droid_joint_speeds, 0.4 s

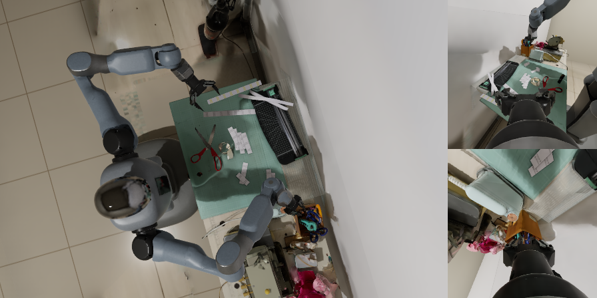R joints -122 -69 69 83 -1 -22 -65, 640 -296 147, 40 -53 -75, 80 61 0, 26. L joints 123 -16 -89 -111 -52 19 58, 383 286 176, 38 -71 -59, -88 -48 1, 100. Camera 394 23 1987, -1 3 -100, 96 -28 -2

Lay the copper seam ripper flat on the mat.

[-0.02, 0.00, -0.01, -0.02, -0.01, 0.01, 0.02, 0.73, -0.02, 0.11, -0.04, 0.28, 0.03, -0.22, 0.36, 0.02]
